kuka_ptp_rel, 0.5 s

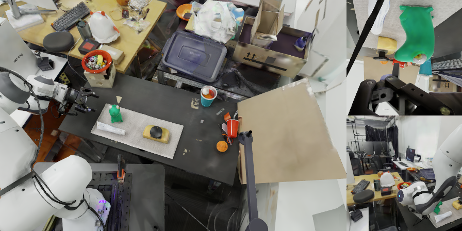R joints 42 64 -19 -90 -32 111 139, 541 66 137, -8 -85 -52, 100 -4 -9, 86. Camera -101 -346 1213, 46 -1 -89, -2 -100 0

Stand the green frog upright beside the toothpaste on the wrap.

PTP_REL {A1 -0.02, A2 0.11, A3 -0.02, A4 -0.16, A5 -0.02, A6 0.17, A7 0.10}
GRIP(85.8)
